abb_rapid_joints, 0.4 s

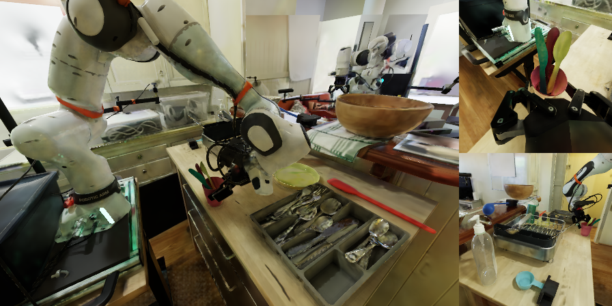R joints -24 31 -13 -106 14 87 3, 354 -202 56, -52 58 -63, 74 68 1, 84. Camera 182 -650 426, 42 79 -44, 87 -49 -5
MoveAbsJ [-23.9,31.4,-13.3,-106.4,14.3,87.0,2.9], vmax, fine, tool0;
g_MoveTo 84.5;

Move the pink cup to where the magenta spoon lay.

MoveAbsJ [-23.2,29.2,-13.4,-109.2,13.8,88.3,3.1], vmax, fine, tool0;
g_MoveTo 44.4;
